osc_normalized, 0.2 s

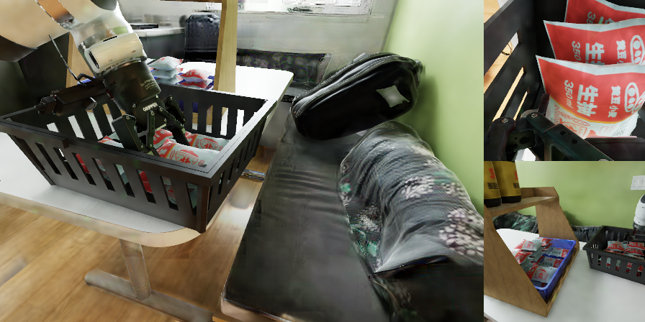R 473 -186 86, 16 -45 -88, 91 41 -4, 87. Camera 248 -528 323, 67 54 -51, 65 -76 4

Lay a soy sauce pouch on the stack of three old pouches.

[0.000, -0.001, -0.013, 0.000, 0.000, 0.000, -1.00]
